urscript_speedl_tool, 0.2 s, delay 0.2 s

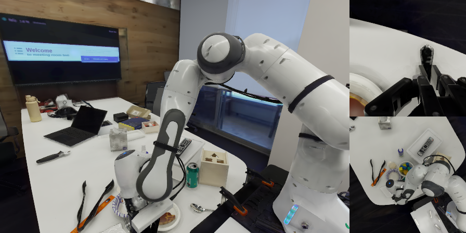R -72 626 401, 24 94 -24, -72 0 -70, 14. Camera 641, 1 33 94, 100 -3 0

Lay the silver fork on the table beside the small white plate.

speedl(in_tool([-0.004, 0.004, 0.006, 0.00, 0.00, -0.01]), a=5)
rq_move(247)
